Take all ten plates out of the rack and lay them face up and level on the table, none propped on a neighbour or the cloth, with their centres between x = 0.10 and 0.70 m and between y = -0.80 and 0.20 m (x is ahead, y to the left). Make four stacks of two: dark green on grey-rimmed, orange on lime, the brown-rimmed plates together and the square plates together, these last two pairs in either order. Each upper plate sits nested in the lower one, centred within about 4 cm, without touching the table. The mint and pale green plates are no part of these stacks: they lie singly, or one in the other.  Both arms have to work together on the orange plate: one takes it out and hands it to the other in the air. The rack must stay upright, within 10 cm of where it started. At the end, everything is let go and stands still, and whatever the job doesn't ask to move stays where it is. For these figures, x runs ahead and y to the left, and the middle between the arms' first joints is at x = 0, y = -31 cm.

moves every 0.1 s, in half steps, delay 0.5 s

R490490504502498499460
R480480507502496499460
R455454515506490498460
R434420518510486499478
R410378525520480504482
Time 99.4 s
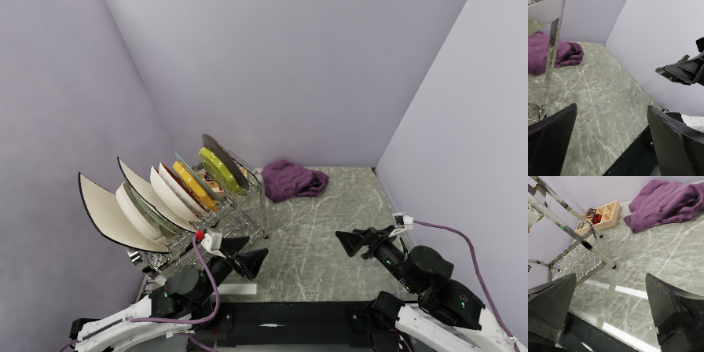C548 R562644320457512589580551531088 L493641312566489575562452438088

R394354531527478506493
R387342538531478508500
R380338538532474509500
R378334537535474512500
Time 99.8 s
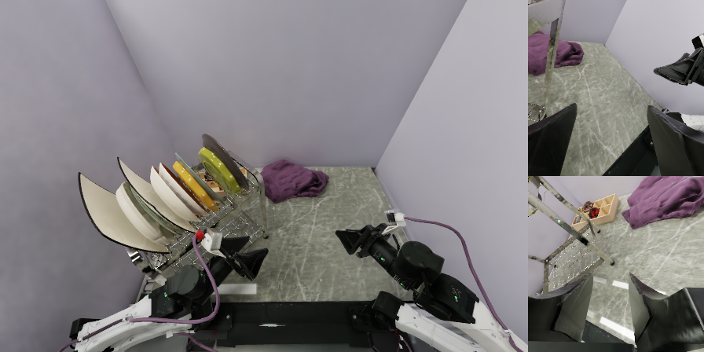C548 R557645322455518587582547533036 L493641312566489575562452438088

R379334534535470512500
R376334528539468514500
R375330527540468516500
R374338525543468516500
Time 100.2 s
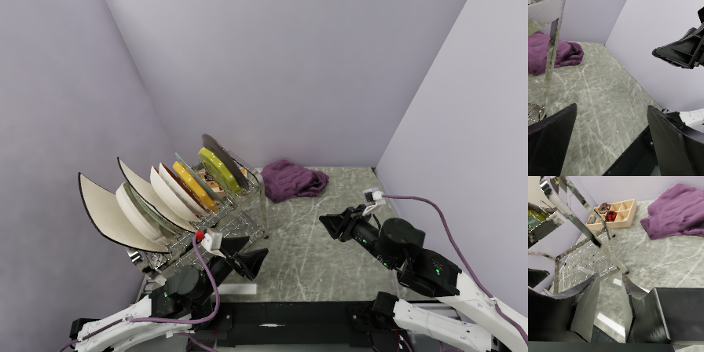C548 R539629329446514583579542544029 L493641312566489575562452438088

R369344524543468516500
R369356524543468516500
R370364521544470517500
R386398515539474517500
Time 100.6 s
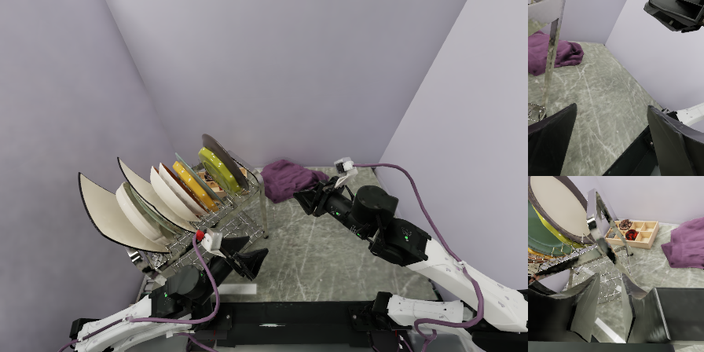C548 R519611338437504577573538558029 L493641312566489575562452438088

R399430509534478515500
R431460497525484513500
R452466491522490513500
R480456483517492514500
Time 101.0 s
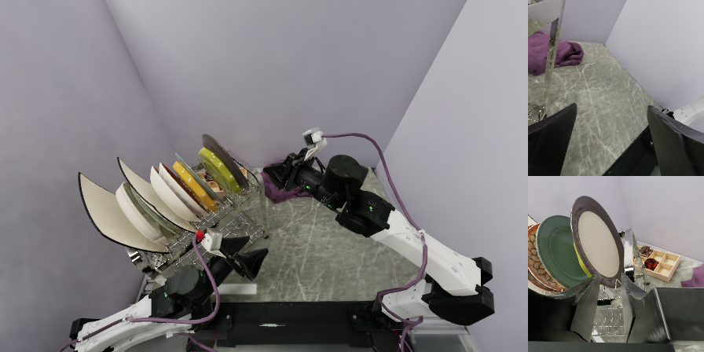C548 R497595347427491568563530571029 L493641312566489575562452438088

R496446477516494515500
R502450477512494514500
R503456479511494512500
R501460480511494509500
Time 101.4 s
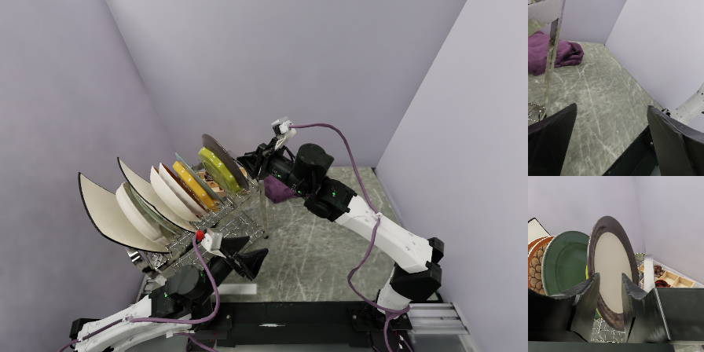C548 R482595352423485562558525578029 L493641312566489575562452438088

R501462480509496508500
R503466482508496506500
R504470483505498506500
R506474489505498506500
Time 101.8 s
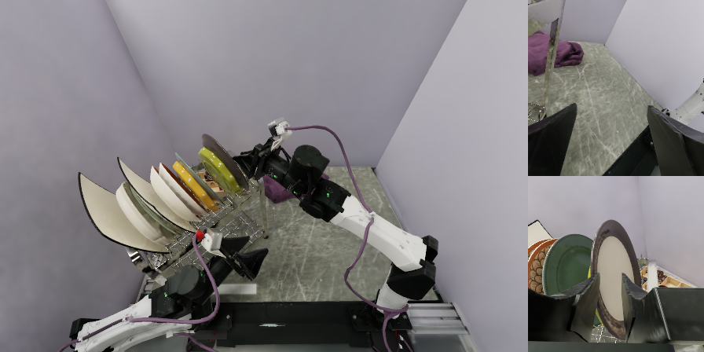C548 R481593352423481561557524579029 L493641312566489575562452438088

R509480495
R509486498
R509490498
R507492499
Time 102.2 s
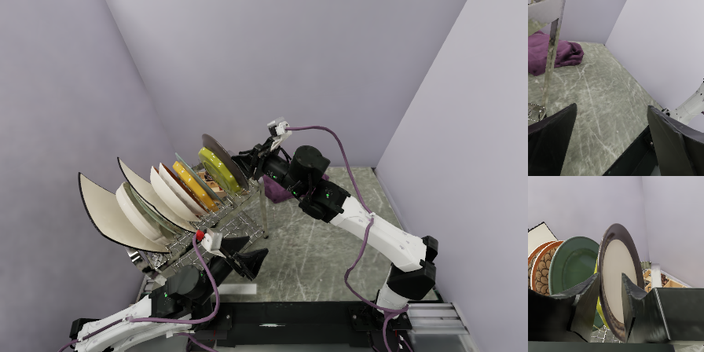C548 R480591350422479559555523581029 L493641312566489575562452438088

R507492499
R507494499
R507496499
R506496500
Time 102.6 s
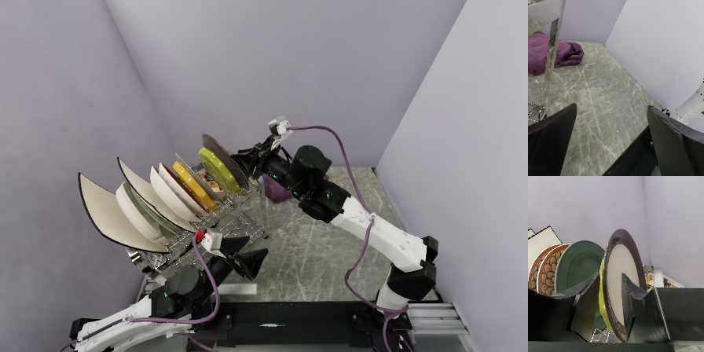C548 R480590350422476558554522581029 L493641312566489575562452438088

R504500502
R500504503
R498506504
R498506504
R498506504
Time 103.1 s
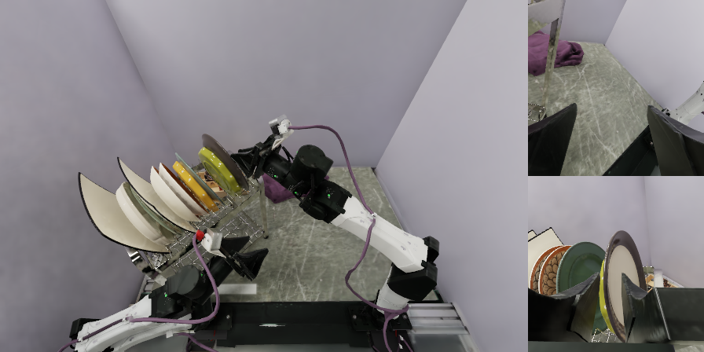C548 R481588349422475558553522581029 L493641312566489575562452438088

R497506503
R498506501
R498506501
R489506499
R477504498
R469508501
R457522506
R444552512496500493500
R441568520495502491500
R443566523496502493500
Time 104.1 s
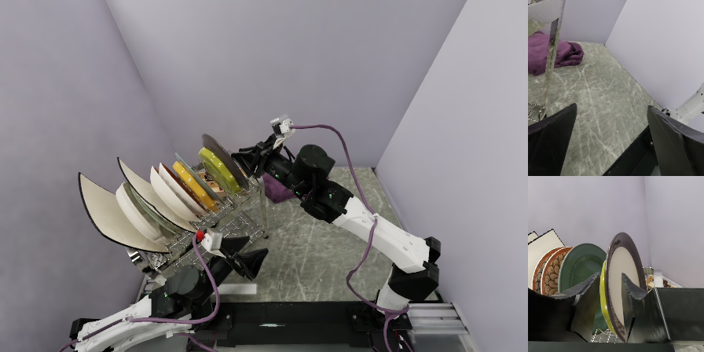C548 R482587349422474558553522582029 L493641312566489575562452438088

R449558521
R455550518499504498493
R456548517499504498493
R462544514499504498482
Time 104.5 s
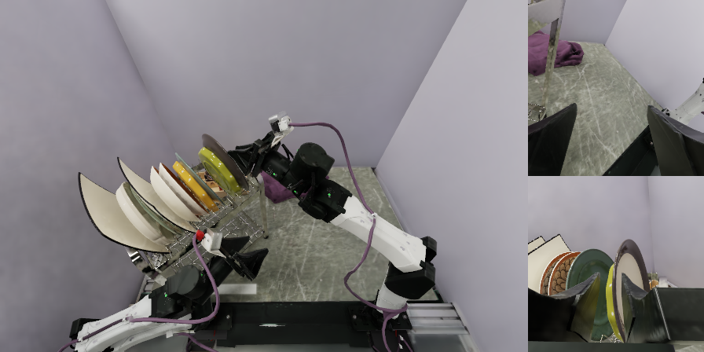C548 R478587348421474556552522583029 L493641312566489575562452438088

R468544515497504497487
R474538512497502497491
R477536510
R475536508
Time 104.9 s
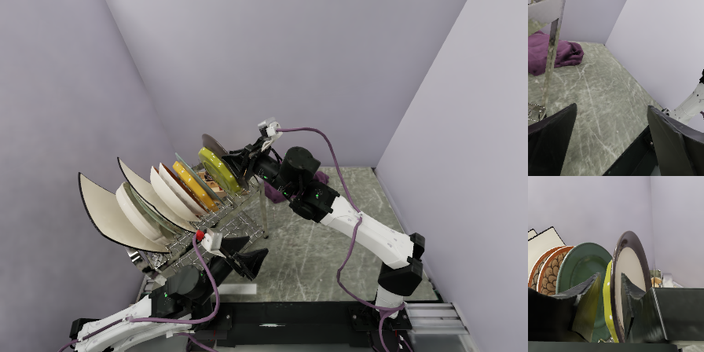C548 R474590350421474556552522583023 L493641312566489575562452438088

R477536510
R478536508496502495491
R483532504496502495491
R487526501496500495494
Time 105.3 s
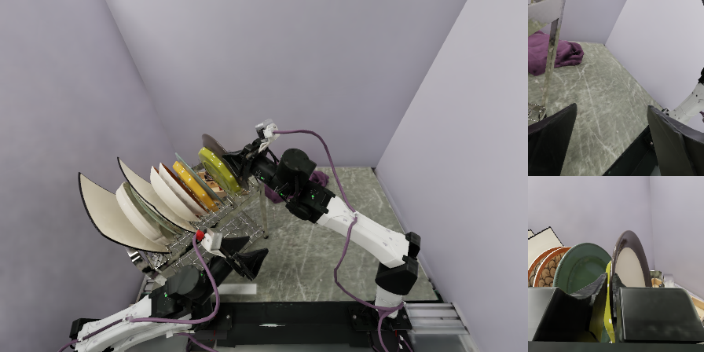C548 R473591350422474557553522582009 L493641312566489575562452438088

R486526499496500495494
R486526499493498495494
R502482493497498505494
R517440486502498517494
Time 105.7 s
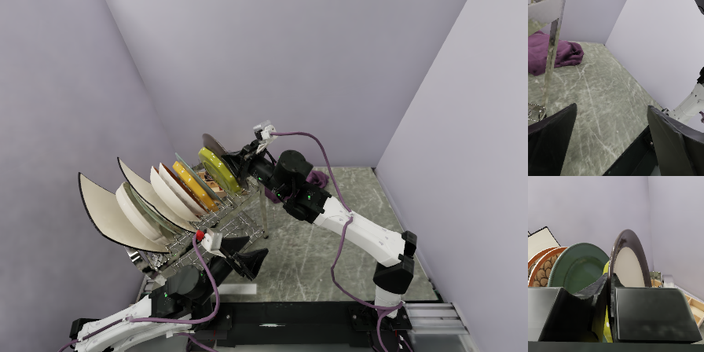C548 R472593352423473557553521582007 L493641312566489575562452438088

R527406482504496526494
R538374477506496534494
R540364479506496534494
R543356479510498533495
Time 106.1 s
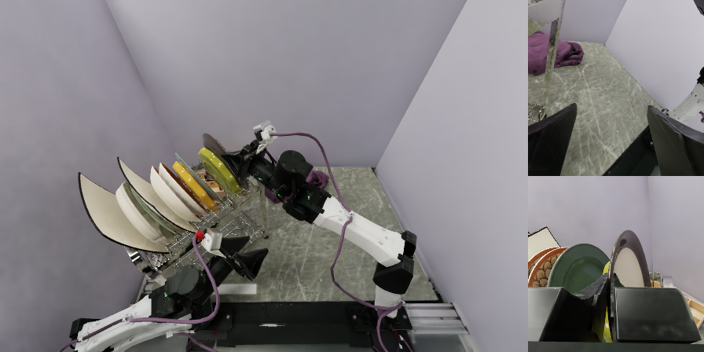C548 R472592352423472557553520582006 L493641312566489575562452438088

R547344469519496537495
R551330458527496540495
R556322443532494543495
R561310431539492548495
R562314425539492548495
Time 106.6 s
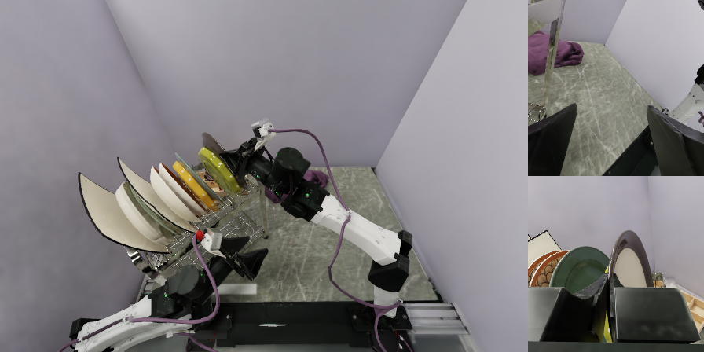C548 R470591353423475559553525581006 L493641312566489575562452438088

R562314422541492547495
R562314422541492547495
R562314422539490548495
R562314422539490548495
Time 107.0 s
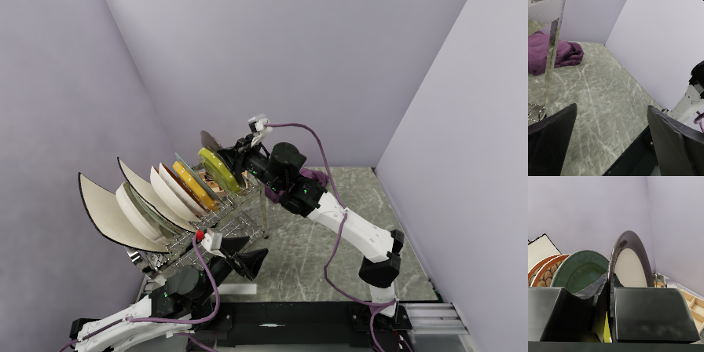C548 R469590354423476559554525580006 L493641312566489575562452438088

R562314422538490549495
R563314424538490549495
R563314424538490549495
R562316425538490549495
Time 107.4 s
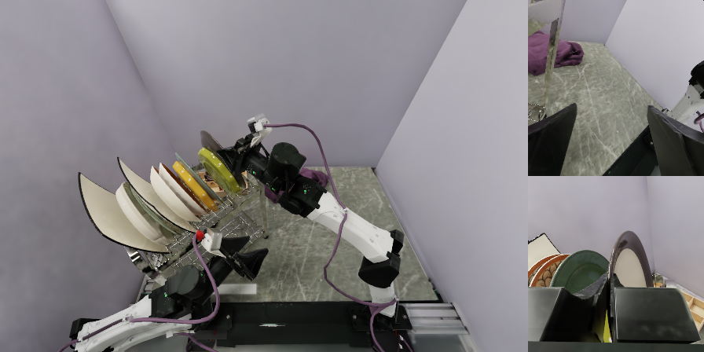C548 R469590354423476559555524580006 L493641312566489575562452438088

R562316425536490551495
R566326442534494548495
R574334460531500545495
R578322456529498549495
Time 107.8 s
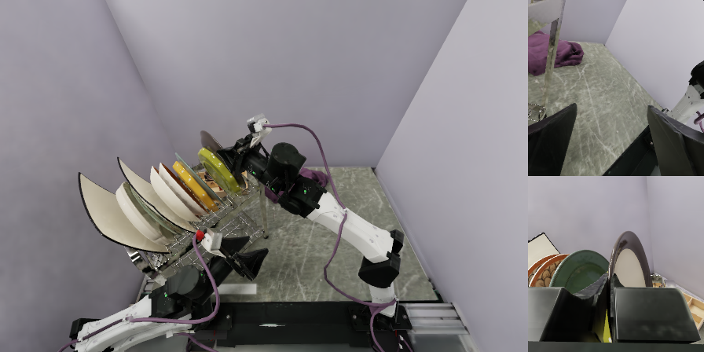C548 R469590354423476559555523580006 L493641312566489575562452438088

R584310451529496552495
R596292443527494556495
R605274435528494560495
R613258428532494565495
R617246424540494571495
R619240420546494574495
R624230414550494576495
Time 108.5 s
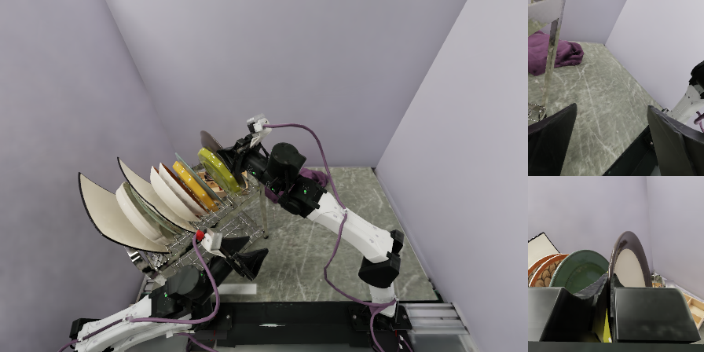C548 R469590353423476559555523580006 L493641312566489575562452438088

R624230414550494576495
R624232414550494576495
R625232415551494577495
R625232415551494577495
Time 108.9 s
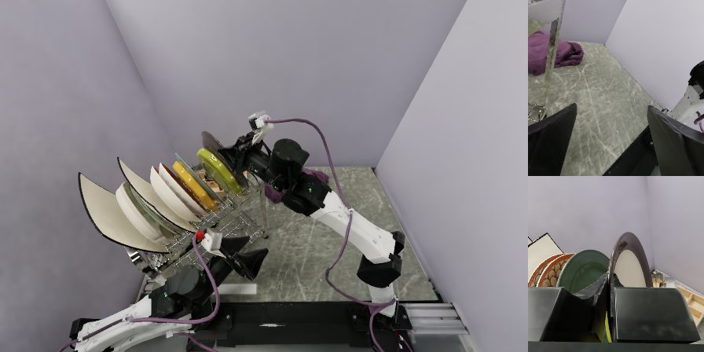C548 R470588352423479560555525580006 L493641312566489575562452438088

R625232415551494577495
R625232415551494577495
R623236416550494576495
R620242419549494577495
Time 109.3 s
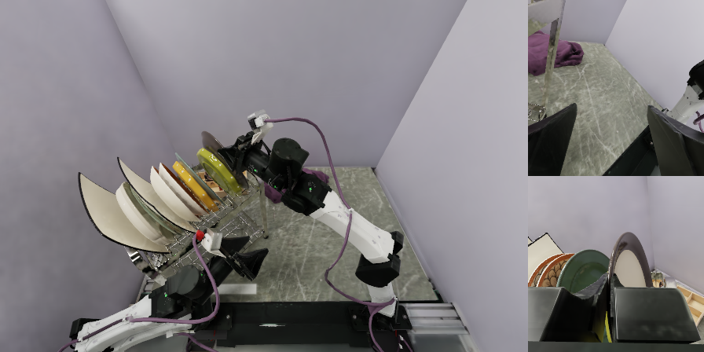C548 R470588352423479560555525580006 L493641312566489575562452438088

R613266426543494571495
R590340451530498553495
R541440496511504528495
R473532542494508502495
R413602576482506479495
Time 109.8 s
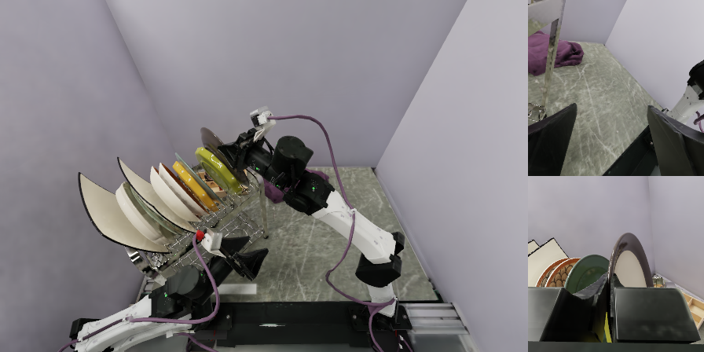C548 R473575348424466555550523583006 L493641312566489575562452438088

R382634590473506466495
R387632583474504464495
R422598560478504472495
R470546526488502486495
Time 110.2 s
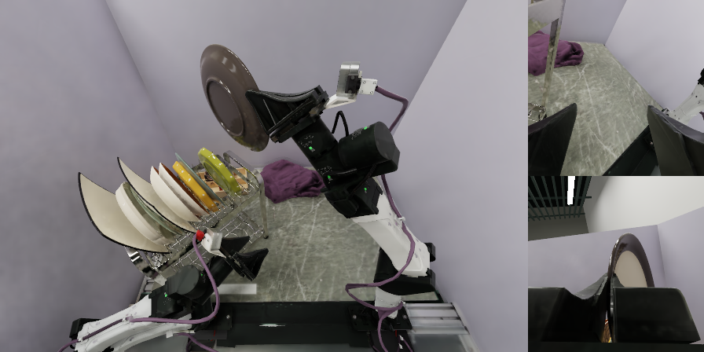C548 R499536330444427538538518591006 L493641312566489575562452438088

R518484493
R547436472509500516495
R553422467513500521495
R552424468513500521495
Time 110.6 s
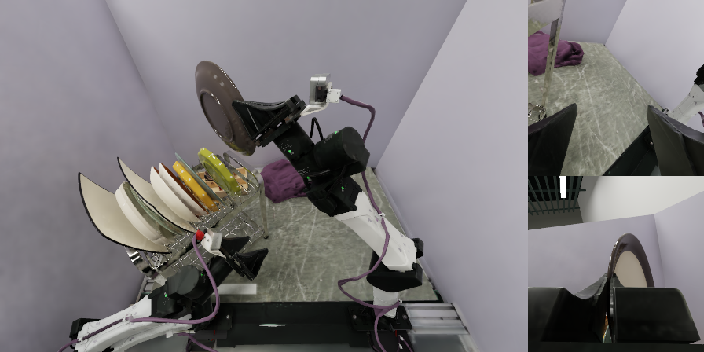C548 R482556342434442547543522587006 L493641312566489575562452438088

R547430469513500518495
R539446474510500515495
R524466485507500508495
R503496497
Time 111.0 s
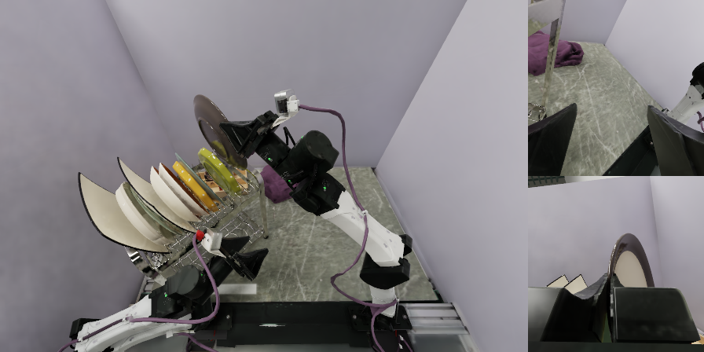C548 R478563345430450551546524586006 L493641312566489575562452438088

R481522511498500494495
R463544519494500487495
R459552523493500485495
R460550521493500485495
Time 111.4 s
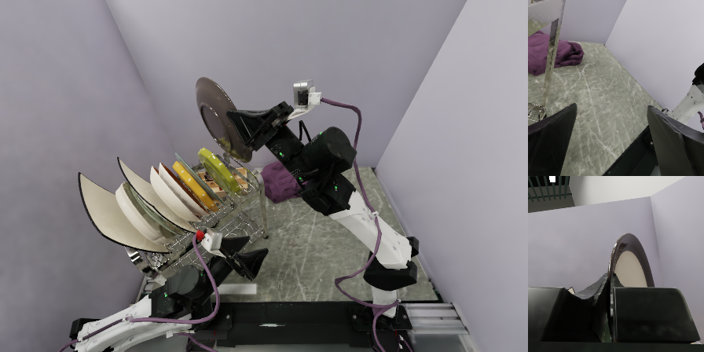C548 R486551340436439547543523587006 L493641312566489575562452438088

R463548522493500485495
R472534516495500488495
R482520510498500494495
R487512506
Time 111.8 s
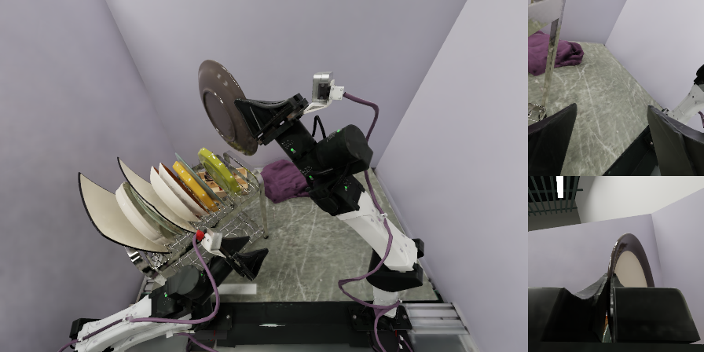C548 R489547338439436546542523588006 L493641312566489575562452438088

R491506502
hold
R503494497
R503494497
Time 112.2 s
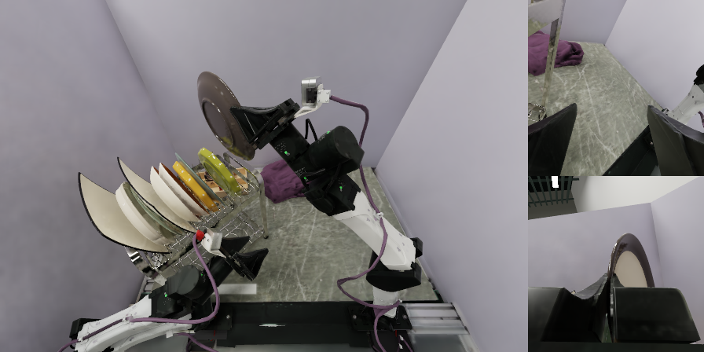C548 R485553341435441548544523587006 L493641312566489575562452438088

R503494497
R511502506500502497495
R516510515501506492495
R529532533500514482495
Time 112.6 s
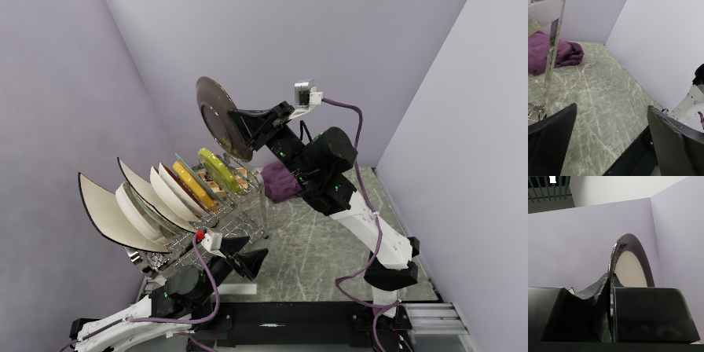C548 R484554341434442549544523587006 L493641312566489575562452438088

R546546547500520473495
R569556552501526467495
R593544546504528468495
R609534537509528468495
R615530532513528470495
R620542534516528467495
R618560541515528463495
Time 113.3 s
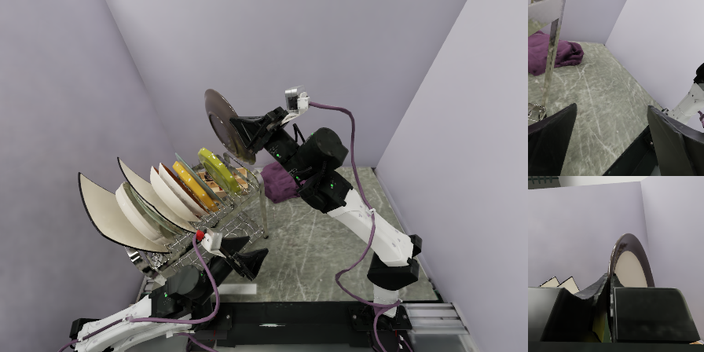C548 R484567352431455556554519582006 L493641312566489575562452438088

R616576548517528459495
R614582552519528457495
R616584551521526458495
R614578546523524459495
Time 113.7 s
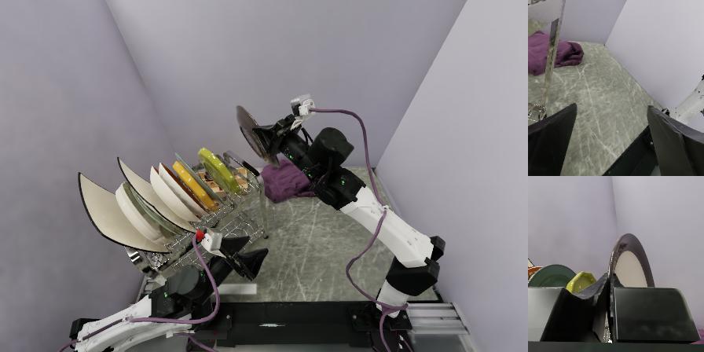C548 R498580363433469568569507572006 L493641312566489575562452438088

R615568543527522461495
R615560543530522461495
R613556542531520460495
R613556542531518460495
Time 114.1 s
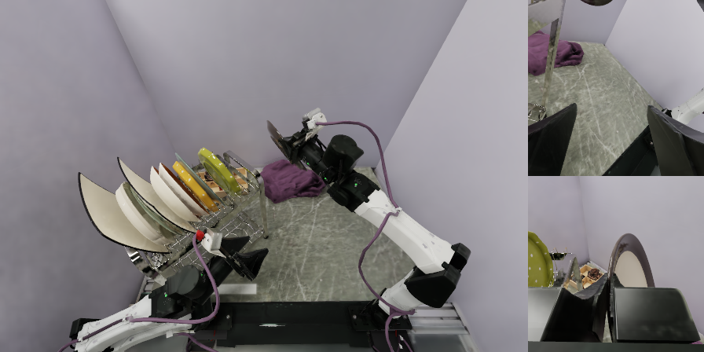C548 R516602375439487578579489560006 L493641312566489575562452438088

R612558543530518458495
R612558543530516455495
R612558546530516455495
R609562549530514452495
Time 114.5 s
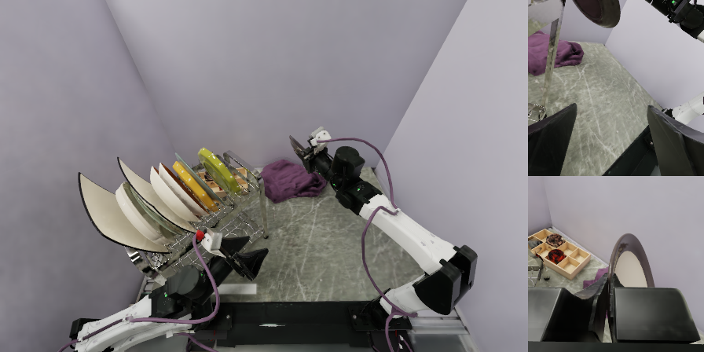C548 R534624385447500585581471550006 L493641312566489575562452438088

R607574556527514452495
R604590561522514449495
R598600558518512450495
R597600553516510451495
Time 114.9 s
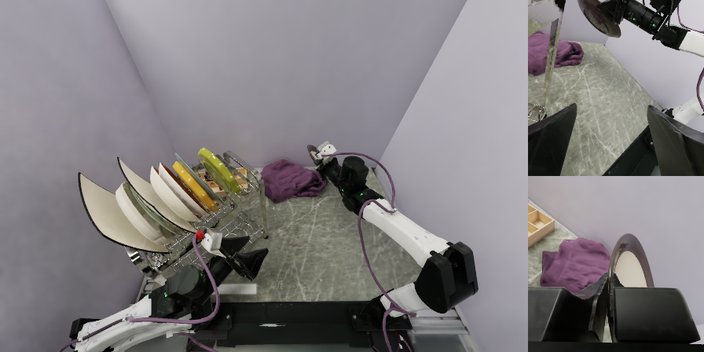C548 R552642393456508590578454542006 L493641312566489575562452438088

R592586547516508454495
R586572544519506455495
R578562541519504457495
R571558539518502460495
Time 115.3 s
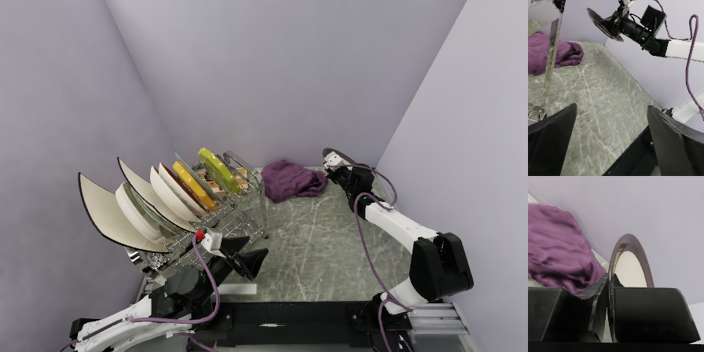C548 R570659402466512593570438534006 L493641312566489575562452438088

R563556536517502461495
R559558534515500466495
R550554530514500467495
R545548530515498471495
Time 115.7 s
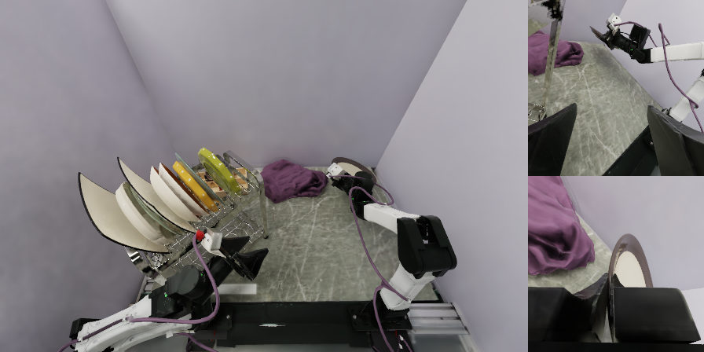C548 R585678408474519595561427532006 L493641312566489575562452438088

R539540530516498473495
R535530531519496476495
R528512532520496480495
R522496531522496483495
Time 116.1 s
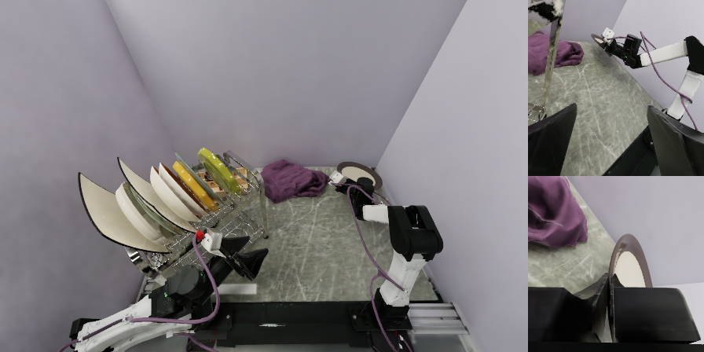C548 R595693413478523595553421532006 L493641312566489575562452438088

R514470528524498485495
R507460523522498486495
R504458520518498487495
R506458519518498487495
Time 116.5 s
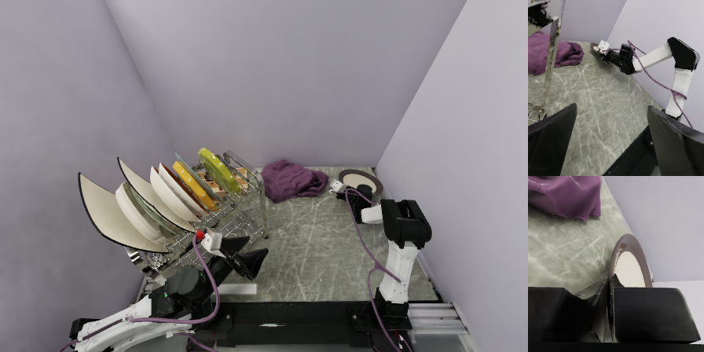C548 R600708414479528594549420535006 L493641312566489575562452438088

R504460517515498487495
R504462517515498487495
R505466514514498488495
R504472510511500491495
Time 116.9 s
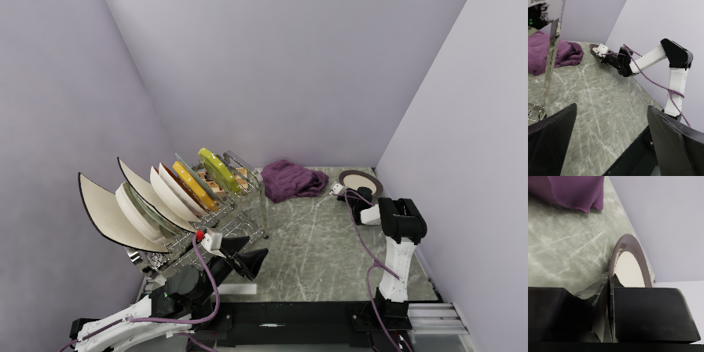C548 R601709415479525594548418533006 L493641312566489575562452438088

R502484506508500493495
R501496502
hold
hold
